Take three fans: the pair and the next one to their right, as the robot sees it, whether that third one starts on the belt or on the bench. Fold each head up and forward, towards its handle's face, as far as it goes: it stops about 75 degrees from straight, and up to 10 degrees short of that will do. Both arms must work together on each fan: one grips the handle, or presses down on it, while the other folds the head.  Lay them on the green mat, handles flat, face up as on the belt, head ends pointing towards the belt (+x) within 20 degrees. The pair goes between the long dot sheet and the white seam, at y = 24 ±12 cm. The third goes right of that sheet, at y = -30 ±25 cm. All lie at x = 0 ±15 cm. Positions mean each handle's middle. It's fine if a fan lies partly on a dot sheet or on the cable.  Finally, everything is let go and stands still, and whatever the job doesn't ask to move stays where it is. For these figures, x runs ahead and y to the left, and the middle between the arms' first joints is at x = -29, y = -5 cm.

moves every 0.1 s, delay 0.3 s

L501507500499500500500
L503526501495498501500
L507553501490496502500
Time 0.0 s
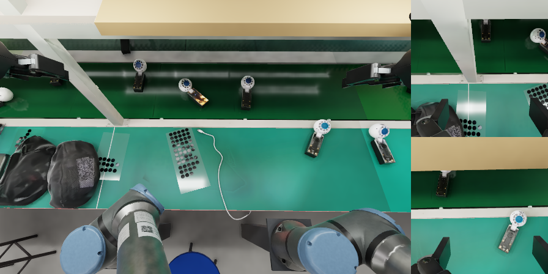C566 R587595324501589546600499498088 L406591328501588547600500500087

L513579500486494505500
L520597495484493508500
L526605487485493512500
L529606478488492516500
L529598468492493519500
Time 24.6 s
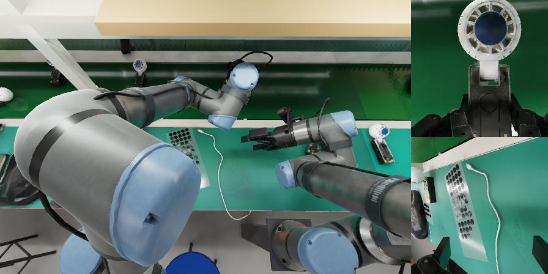C566 R532669315424564506564576495088 L523675374502590544600500494044

L492491496
hold
hold
hold
hold
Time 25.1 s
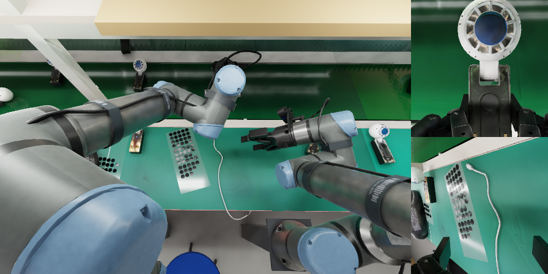C566 R532669315424564506564576494088 L512666367500588548600500499044

L493503500
L475511499
L449522496499500500490
L426529489
L410535479498500499490
L404536467
L405535455
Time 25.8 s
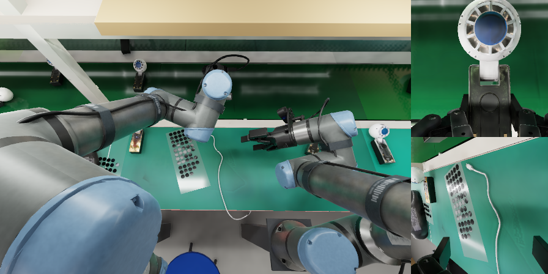C566 R532669315424564506564576494088 L504670367500588548600500499044

L414530444
L426524438
L443517438502500500490
L458512444
L473507456502500500490
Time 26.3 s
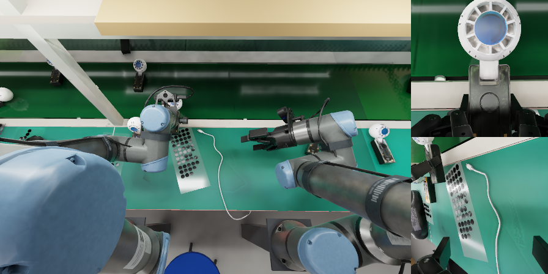C566 R532669315424564506564576494088 L458687347501589546600500499044

L485503472
L495500487
L499499497
hold
hold
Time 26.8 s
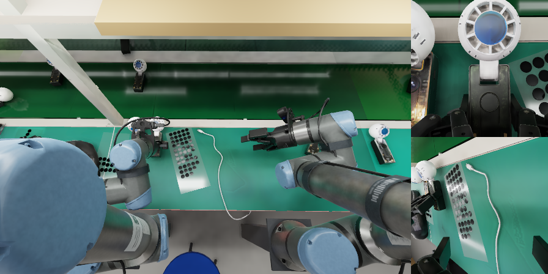C566 R532669315424564506564576494088 L443692327501588547600500499044

hold
R495500506
R482501522500500499500
R460502544500499497500
R435505562500499497500
R410509571501499497500
R389515570
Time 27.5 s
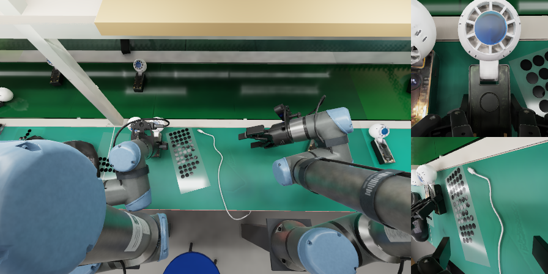C566 R528670320424565506565576494088 L443692326501588548600500499044

R372520560
R364525545
R366526528500501502500
R380525512500501503500
R404522501500501503500
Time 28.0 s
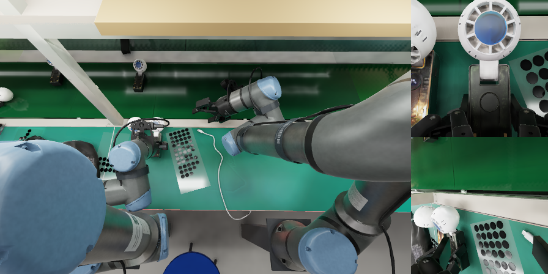C566 R481675350426567506567574496088 L443692326501588548600500499044

R439515497
R473507498
R494501500
hold
hold
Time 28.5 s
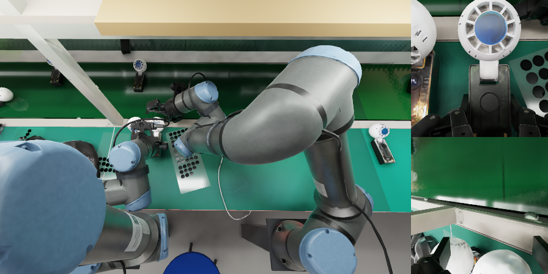C566 R437685354424565507565576495088 L443692326501588548600500499044

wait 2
R495498497
R490496493
R491496493
R496484496
R498473496
R498467492
R498471488
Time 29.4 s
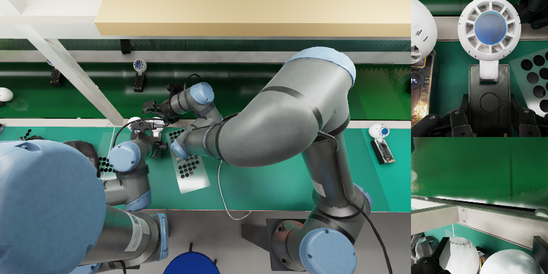C566 R434684353425565507565576495088 L443692326501588548600500499044

R499478487
R499483488
R499489491
R500491492
R500495495
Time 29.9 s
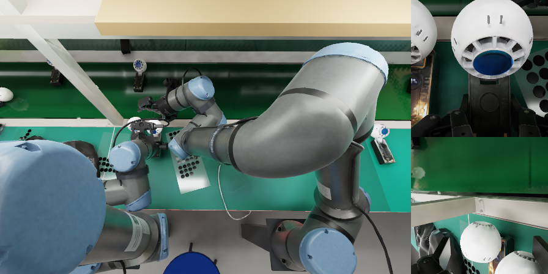C566 R434673349424565507565576495088 L443692326501588548600500499044

R500497497
hold
hold
R511498505500502500500
R542495522503506496500
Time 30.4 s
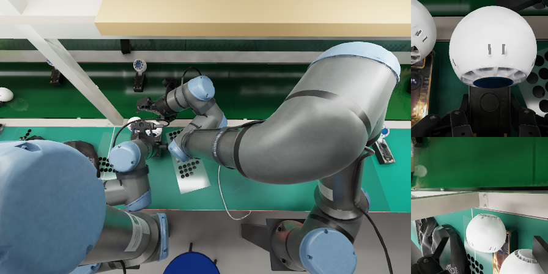C566 R434670347424565507565576495088 L443692326501588548600500499044

R590491542507513489500
R640489552510518482500
R603492534506513487500
R627494524506514484500
R665498510506518478500
R646497507505516481500
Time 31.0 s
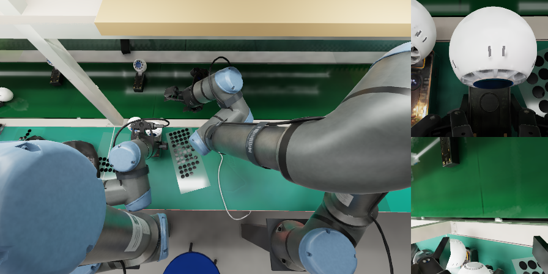C566 R467667360437574524574567489088 L443692326501588548600500499044

R648502485503515479500
R667509460500515475500
R647506463500514478500
R628508448498512480500
R626514430495512479500
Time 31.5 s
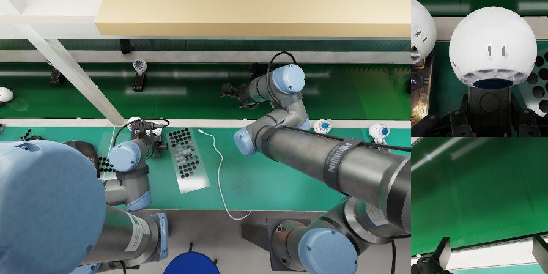C566 R531667361469586540587543474088 L443692326501588548600500499044

R609511437496510482500
R581511441495507486500
R566511444495506488500
R565511444494506488500
R527505476497503494500
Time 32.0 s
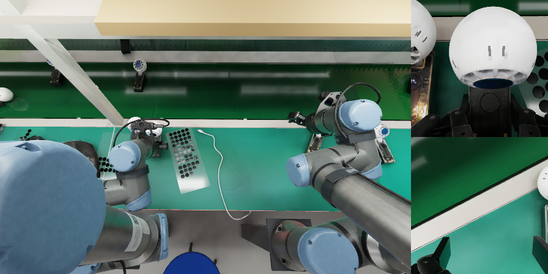C566 R590672335506592538589512456088 L443692326501588548600500499044

R506502495
R500500500
R500500500
hold
hold
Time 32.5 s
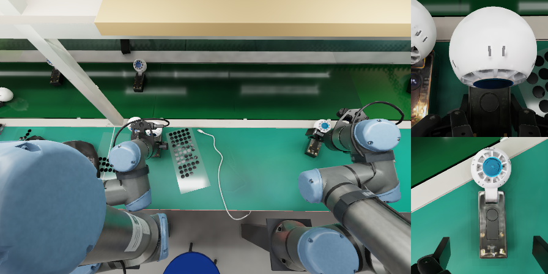C566 R608675320519593533587499451088 L443692326501588548600500499044

L501503501494500500490
L501506501487500500490
L501504502489501500524
L500500501495501500524
L501499501500500500524
L501498501500500500517
L500489497501500500505
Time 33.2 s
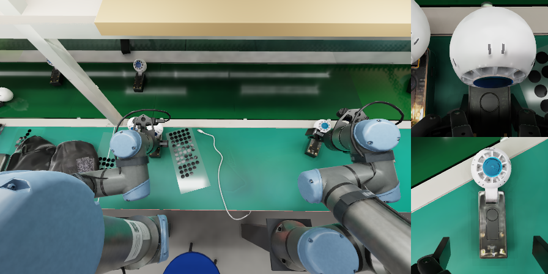C566 R608675320519593533587499451088 L443693326501593537600499499047

L500480493
L515469496
L530464501
L544461508500500501520
L547464510500500500519
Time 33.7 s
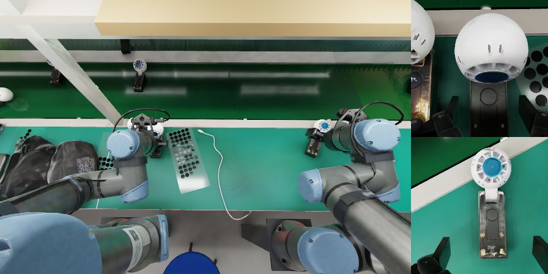C566 R608675320519593533587499451088 L443690325501593537600499498068

L544470510500500500518
L537474508500500500505
L520485504
L508493502
hold
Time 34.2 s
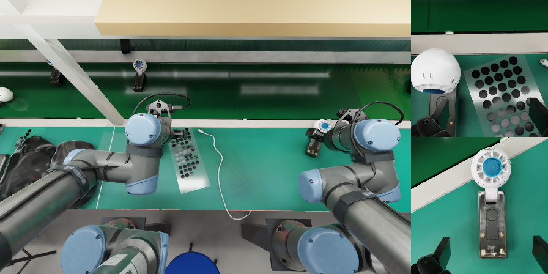C566 R608675320519593533587499451088 L462673328501593537600500498087

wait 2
R502505501500500500495
R504510503500500500495
R506514504500500500491
R505514505500499501495
R505514505500499501491
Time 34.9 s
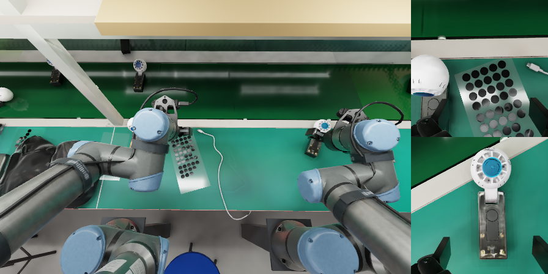C566 R608676321519593533587499451085 L465671329501593537600500498087

R505514505500499500495
R505514504500500500492
R505515504
R504515505500500500495
R504515505
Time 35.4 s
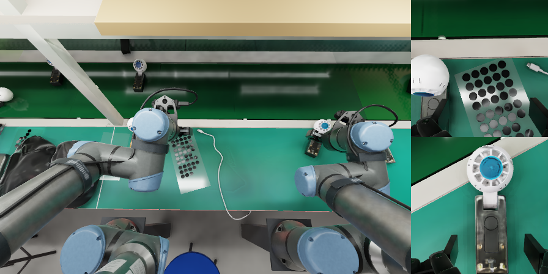C566 R610682323518593533587500451073 L465671329501593537600500498087

R503514505
R503514505
R502514506
R503513506
R502508504500500500460
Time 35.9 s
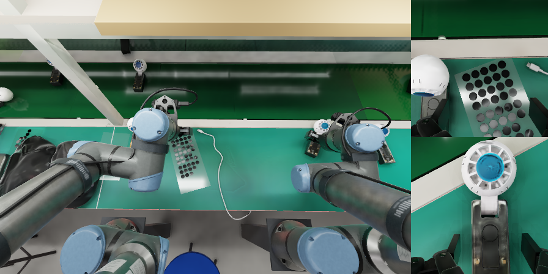C566 R613689325519592533587500451068 L465671329501593537600500498087

R501503502500500500460
R499499501500500500460
R499499501500500500460
R500499501500500500460
R500499501500500500460
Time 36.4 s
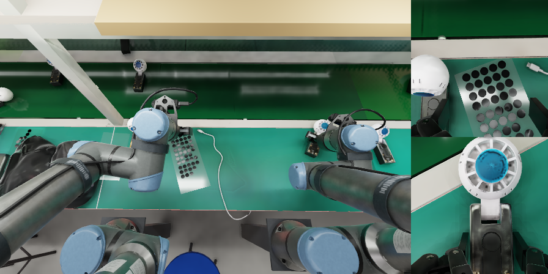C566 R614693326519593533587500451050 L465671329501593537600500498087

R499491501500499500460
R497484501
R489471507502493500490
R482465511503489499490
R478464512504487499490
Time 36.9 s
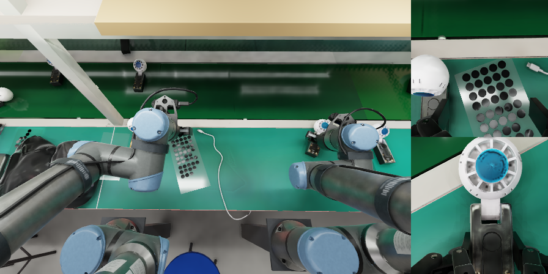C566 R613692327519593533587499451044 L465671329501593537600500498087

R481469511503489499490
R489483506501493500490
R495493503
hold
hold
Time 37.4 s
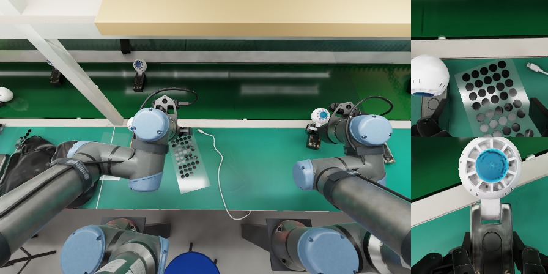C566 R606678331514591539594500465044 L465671329501593537600500498087

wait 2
R492504502501498500490
R470515505502493499490
R443526506503486499490
R425533502504481498490
R423530495505480499490
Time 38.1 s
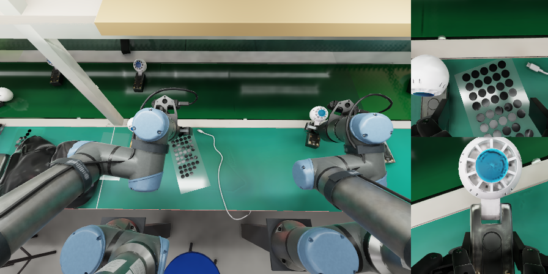C566 R605677331513591539594500467044 L465671329501593537600500498087

R434524489505482499490
R456514489503487500490
R480506494501494500490
R496501498
hold
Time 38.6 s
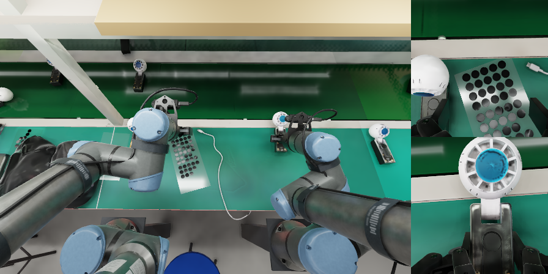C566 R573690331502588548600500495044 L465671329501593537600500498087

hold
hold
L506500504500500498500
L521498514500500494500
L543497529500500489500
L565496542500501483500
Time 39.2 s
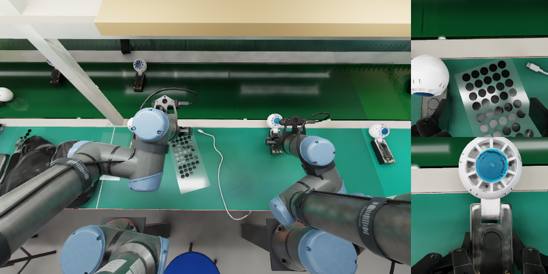C566 R570691330501587549600500498044 L466671329501593537600500498087

L585499549499501479500
L602502551496502475500
L615507548494503474500
L622513541491504473500
L625519530489504473500
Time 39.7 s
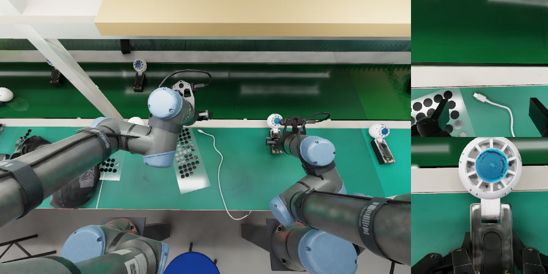C566 R570691329501587549600500498044 L487669343519591537598480497087

L621524518487505474500
L611527505487506477500
L597528496487507480500
L580527490488506484500
L558523489490505488500
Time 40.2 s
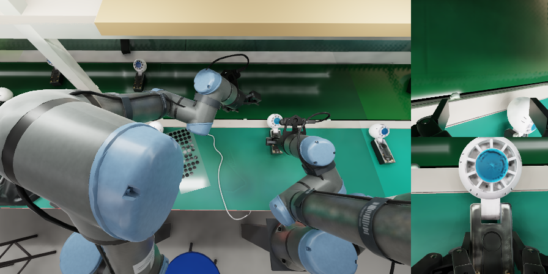C566 R570691329501587549600500498044 L547676360561577520579438499087

L535515491494503494500
L515508495497501497500
L504503498
L500502500
L499502500
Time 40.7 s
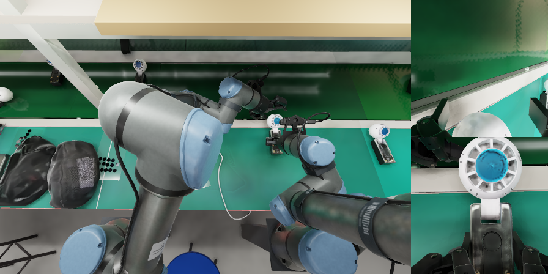C566 R570691329501587549600500498044 L577685357576564504564424504087

L499502500
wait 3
L504498496
L508496493
L508496493
L504484496
L502472498
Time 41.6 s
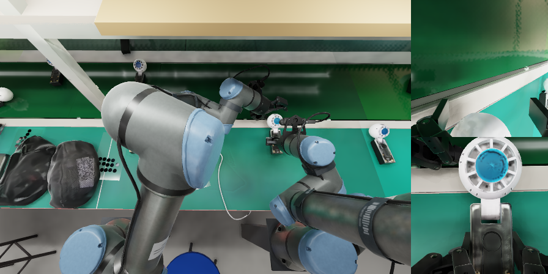C566 R570691329501587549600500498044 L578686356577564504564423504087

L501466494
L501469489
L501476487
L501482488
L501488490
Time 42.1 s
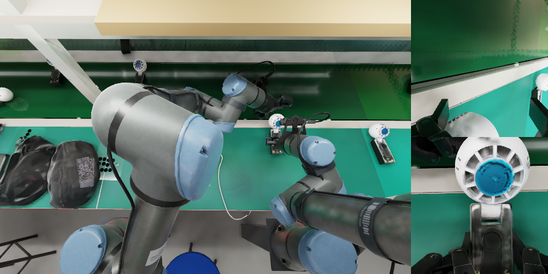C566 R570691329501587549600500498044 L579677354577564504564423504087

L501491491
L501495495
L501497497
L501498498
L501498498
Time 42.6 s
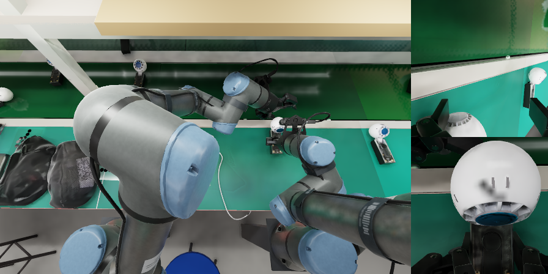C566 R570691329501587549600500498044 L579671349577564504564423504087

L501498499
L501498499
L501498499
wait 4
L494493504
L487487508
L471476507
L460470503
L458469499
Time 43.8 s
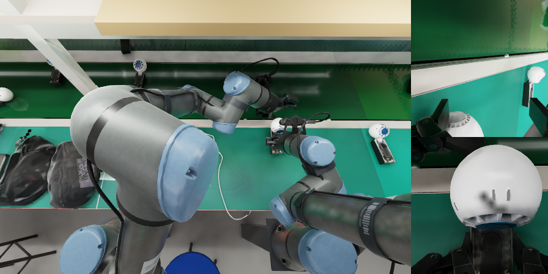C566 R570691329501587549600500498044 L578669349577564504564423504087

L464474499
L480486499
L491494501
hold
hold
